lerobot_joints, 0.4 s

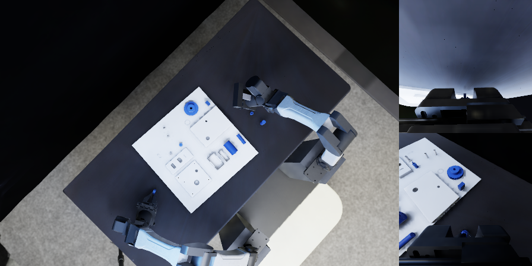R joints 1 109 67 -15 -21 -29, 425 -203 27, 50 37 -78, 59 -81 0, 14. L joints 25 135 104 -59 31 -89, 455 325 35, 21 -47 -86, 91 42 -1, 9. Camera 402 99 1428, 5 -6 -100, -75 -66 0
{"right_j1.pos": 0.6, "right_j2.pos": 109.1, "right_j3.pos": 66.9, "right_j4.pos": -15.1, "right_j5.pos": -21.4, "right_j6.pos": -29.3, "right_grip.pos": 19, "left_j1.pos": 25.3, "left_j2.pos": 135.1, "left_j3.pos": 103.5, "left_j4.pos": -59.3, "left_j5.pos": 31.2, "left_j6.pos": -89.3, "left_grip.pos": 12}

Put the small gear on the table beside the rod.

{"right_j1.pos": 0.5, "right_j2.pos": 109.4, "right_j3.pos": 66.6, "right_j4.pos": -14.5, "right_j5.pos": -21.4, "right_j6.pos": -29.3, "right_grip.pos": 45, "left_j1.pos": 25.3, "left_j2.pos": 137.3, "left_j3.pos": 104.0, "left_j4.pos": -59.8, "left_j5.pos": 31.6, "left_j6.pos": -88.2, "left_grip.pos": 11}
